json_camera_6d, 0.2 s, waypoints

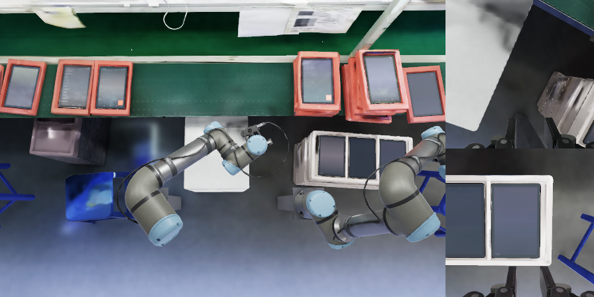R 1018 52 1536, 2 8 100, 100 6 -2, 26. L 172 -4 1518, 13 2 99, 89 -44 -11, 32. Camera 1652, -2 -16 -99
{"right": {"position": [1.018, 0.052, 1.536], "rotation": [0.063, -0.995, 0.077, 0.998, 0.062, -0.020], "gripper": 0.026}, "left": {"position": [0.172, -0.004, 1.518], "rotation": [-0.438, -0.896, 0.073, 0.889, -0.444, -0.113], "gripper": 0.032}}

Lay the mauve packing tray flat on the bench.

{"right": {"position": [1.018, 0.051, 1.535], "rotation": [0.063, -0.995, 0.077, 0.998, 0.062, -0.022], "gripper": 0.027}, "left": {"position": [0.153, -0.046, 1.526], "rotation": [-0.437, -0.897, 0.074, 0.890, -0.443, -0.109], "gripper": 0.031}}
